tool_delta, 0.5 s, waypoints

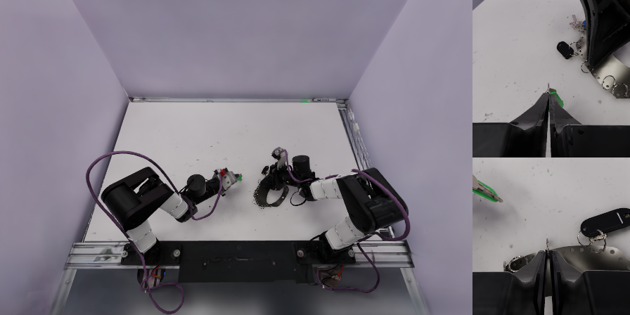R 117 827 387, -76 50 43, 64 42 64, 2. L 3 766 378, 83 11 54, 51 25 -83, 3. Camera 854, 0 86 52, 100 0 0

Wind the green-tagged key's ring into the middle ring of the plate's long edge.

R500500500500500500498 L495500500499499500497
